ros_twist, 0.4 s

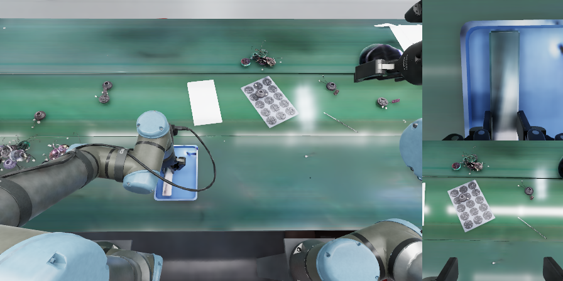R 375 -372 433, 49 1 -87, 2 -100 0, 88. L 308 139 26, 0 0 -100, 0 -100 0, 28. Camera -2 2 872, 45 -1 -89, -1 -100 1

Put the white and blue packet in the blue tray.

right_twist: {linear: {x: 0.000, y: 0.000, z: 0.000}, angular: {x: 0.00, y: 0.00, z: 0.00}}
right_gripper: {position: 0.088}
left_twist: {linear: {x: 0.001, y: 0.000, z: -0.009}, angular: {x: 0.00, y: 0.00, z: 0.00}}
left_gripper: {position: 0.018}
